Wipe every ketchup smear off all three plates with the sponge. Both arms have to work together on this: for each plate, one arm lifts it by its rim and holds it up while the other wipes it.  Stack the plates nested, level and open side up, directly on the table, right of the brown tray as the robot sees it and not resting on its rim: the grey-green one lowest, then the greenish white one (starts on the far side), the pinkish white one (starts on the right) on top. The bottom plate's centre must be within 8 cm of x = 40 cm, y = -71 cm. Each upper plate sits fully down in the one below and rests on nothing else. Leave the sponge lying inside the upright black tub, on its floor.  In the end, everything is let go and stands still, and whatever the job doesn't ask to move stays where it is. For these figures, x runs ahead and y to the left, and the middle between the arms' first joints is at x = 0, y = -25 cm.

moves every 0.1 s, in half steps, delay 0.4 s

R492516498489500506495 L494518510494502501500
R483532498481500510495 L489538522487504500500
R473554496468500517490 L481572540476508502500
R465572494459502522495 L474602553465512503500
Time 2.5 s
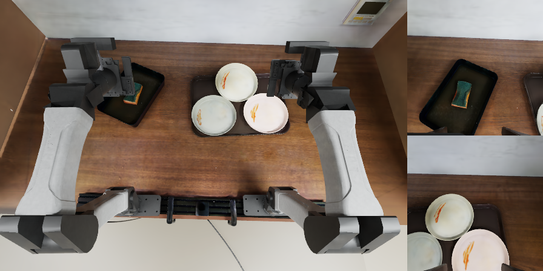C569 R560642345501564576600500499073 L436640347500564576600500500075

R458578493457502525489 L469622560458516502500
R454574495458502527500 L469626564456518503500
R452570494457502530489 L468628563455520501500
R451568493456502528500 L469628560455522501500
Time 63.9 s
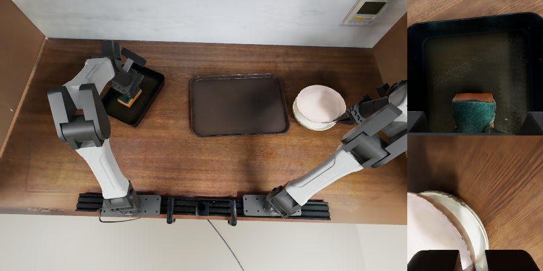C569 R627689336485595527553531421002 L423694370509594532586509450039

R501506493506512503500 L503508501499502498522
R503506496508514502500
R500512500507512501500
R498514505504508500500
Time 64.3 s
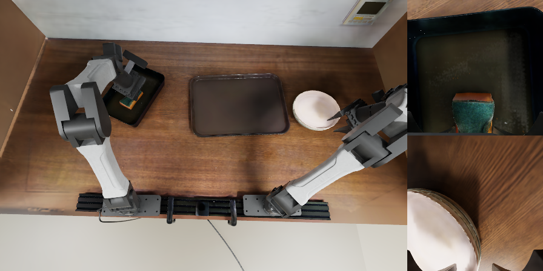C569 R627694334481595525550531419047 L424698370511595530585507448073

R497512506502506499500
R498512505
R499510503
R498506501
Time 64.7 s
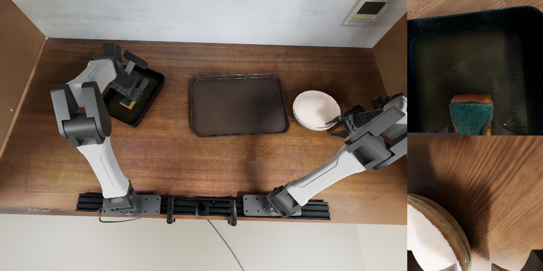C569 R627699333481594529546534418046 L424698370512595530585506447073

hold
hold
R498504501
R498504501
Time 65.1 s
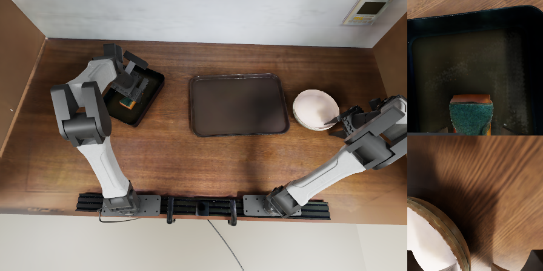C569 R627700333481594530546535418046 L424698370512595530585506447073

hold
R497504499
R497504499
R497504499
R499484498 L499480498
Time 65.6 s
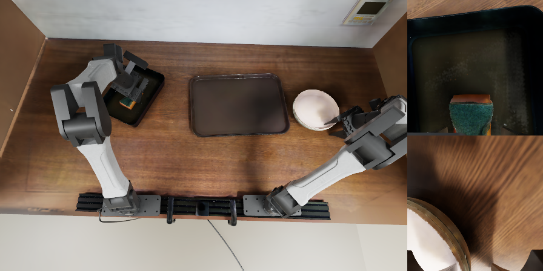C569 R627700333482594530545535418046 L424698370512595530585506447073

R500466496 L499460498
R502432492 L497428499
R509400491 L496392509507500501500
R517368498513500482500 L494366506513500502500
R514350497523500472500 L493350490517500502500
R497350490526500468500 L492354477520500503500
R477368483524500473500 L491366471522500502500
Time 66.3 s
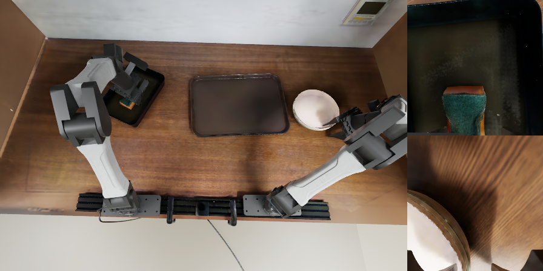C569 R624697331476594525543534416046 L424695366513597523585501447073

R470408482518498483500 L492394472517500502500
R476434485514498488500 L493420474513500502500
R486460491510498493500 L496448484510500501500
R494470497506498494500 L495462491507500501500
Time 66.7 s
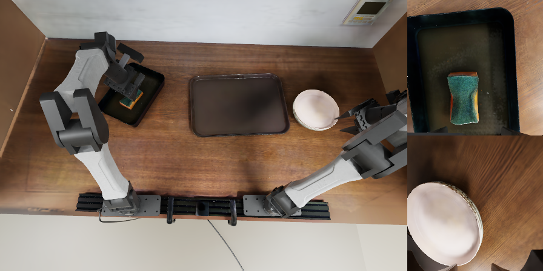C569 R625677329489593536547537419046 L424678361512596525585503447073

R497474499506498494500 L495468491507502501500
R500476500506498494500 L496468493507502501500
R500476500506498494500 L494468494507500501500
R500476500506498494500 L494468494507500501500
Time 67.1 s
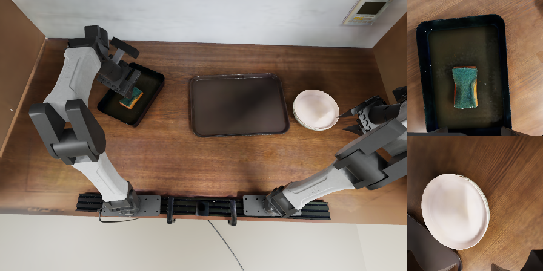C569 R622671328491592539548538421046 L424672359512595527585504448073

R500478500504500495500 L497472495507500501500
R500484500 L499480498
R500492500 L502492499
hold
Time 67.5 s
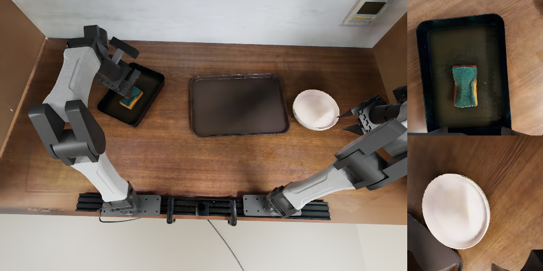C569 R622671328492591540548539421046 L424670358511595528585505448073

hold
hold
hold
hold
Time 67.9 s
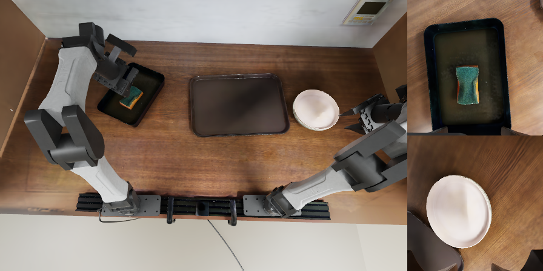C569 R622669328493591541549539422046 L424668358511595531585507448073

hold
hold
hold
hold
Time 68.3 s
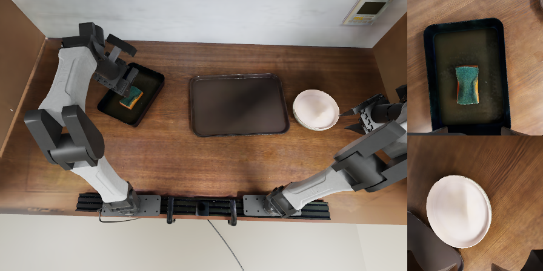C569 R622669328493591541549539422046 L424668358511595531585507448073

hold
hold
hold
hold
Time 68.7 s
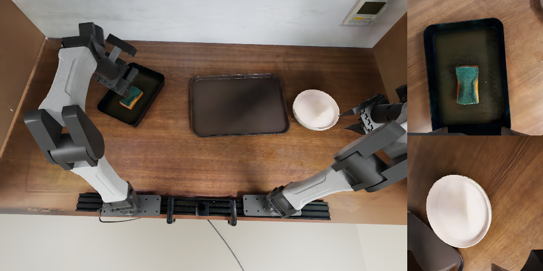C569 R622669327493591541549539422046 L424668358511595531585507448073

hold
hold
hold
hold
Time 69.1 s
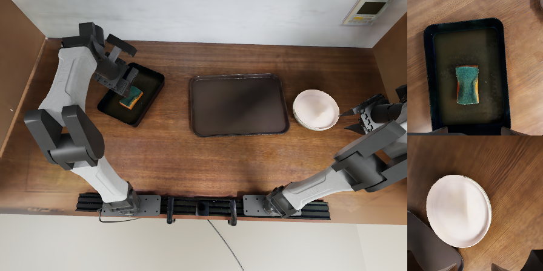C569 R622669327493591541549539422046 L424668358511595531585507448073

done
